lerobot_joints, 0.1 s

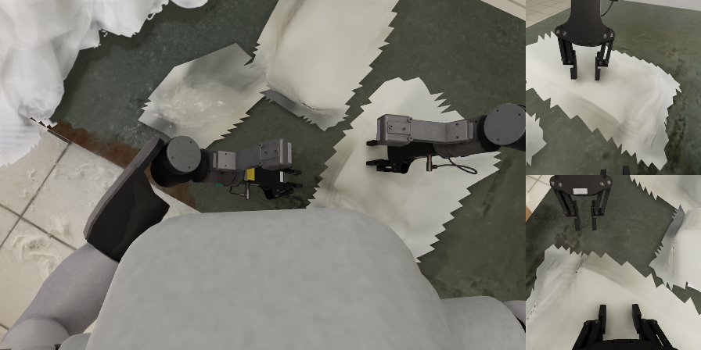R joints -22 66 -2 -115 12 16 58, 286 -215 116, 12 56 -82, 99 -14 4, 31. L joints -2 27 39 -103 9 19 -59, 256 -64 72, -5 -79 -61, -100 7 0, 19. Camera 96 14 905, 20 -2 -98, -8 -100 0
{"right_j1.pos": -22.3, "right_j2.pos": 66.2, "right_j3.pos": -1.6, "right_j4.pos": -115.2, "right_j5.pos": 11.7, "right_j6.pos": 16.2, "right_j7.pos": 58.3, "right_grip.pos": 43, "left_j1.pos": -2.1, "left_j2.pos": 26.8, "left_j3.pos": 38.9, "left_j4.pos": -103.4, "left_j5.pos": 9.1, "left_j6.pos": 18.8, "left_j7.pos": -59.2, "left_grip.pos": 27}

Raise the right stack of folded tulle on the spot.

{"right_j1.pos": -22.3, "right_j2.pos": 66.1, "right_j3.pos": -1.4, "right_j4.pos": -115.2, "right_j5.pos": 11.7, "right_j6.pos": 16.2, "right_j7.pos": 58.3, "right_grip.pos": 43, "left_j1.pos": -2.1, "left_j2.pos": 26.8, "left_j3.pos": 38.9, "left_j4.pos": -103.4, "left_j5.pos": 9.1, "left_j6.pos": 18.8, "left_j7.pos": -59.2, "left_grip.pos": 26}
